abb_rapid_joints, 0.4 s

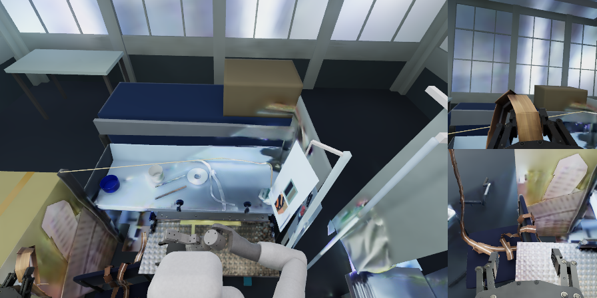R joints 50 25 -69 -119 51 43 15, 243 192 198, -6 90 -44, 100 6 0, 71. L joints 23 16 -114 -119 -64 58 -73, 111 490 460, 90 -15 40, -22 -97 13, 29. Camera -57 -58 1140, 69 -1 -72, 1 -100 2
T_ROB_R: MoveAbsJ [50.1,24.6,-69.0,-118.6,50.7,43.1,15.3], vmax, fine, tool0;
T_ROB_R: g_MoveTo 71.2;
T_ROB_L: MoveAbsJ [23.0,15.8,-113.6,-119.0,-64.1,58.4,-73.0], vmax, fine, tool0;
T_ROB_L: g_MoveTo 29.1;

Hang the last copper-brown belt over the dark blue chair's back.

T_ROB_R: MoveAbsJ [50.1,24.5,-69.0,-118.5,50.7,43.1,15.3], vmax, fine, tool0;
T_ROB_R: g_MoveTo 72.1;
T_ROB_L: MoveAbsJ [49.4,7.0,-118.0,-119.8,-55.8,53.5,-78.6], vmax, fine, tool0;
T_ROB_L: g_MoveTo 0.0;
